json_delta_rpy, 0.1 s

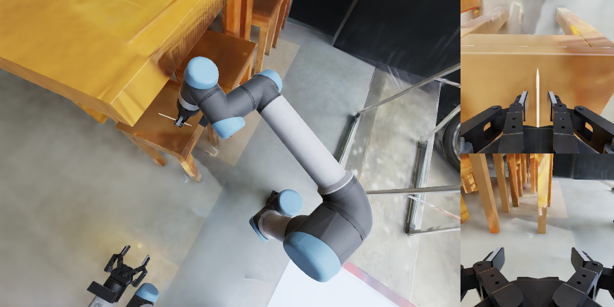R -472 -170 245, -10 93 -35, 99 10 0, 85. L -522 332 489, -42 -4 -91, 9 -100 0, 26. Camera -187 79 1071, -18 34 -92, 88 47 0

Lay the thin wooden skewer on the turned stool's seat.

{"left": {"position": {"x": 17.4, "y": 1.7, "z": 10.1}, "grip": 0.31}}
